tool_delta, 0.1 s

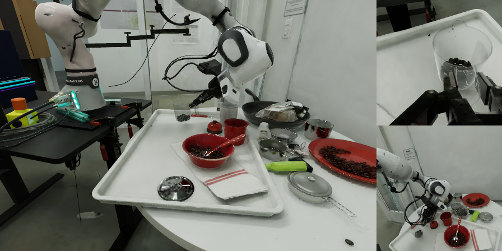R 22 237 748, -67 62 40, 50 -2 87, 26. Camera 362, 0 41 91, 100 0 0

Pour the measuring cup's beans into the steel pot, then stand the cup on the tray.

R535497422504478493474
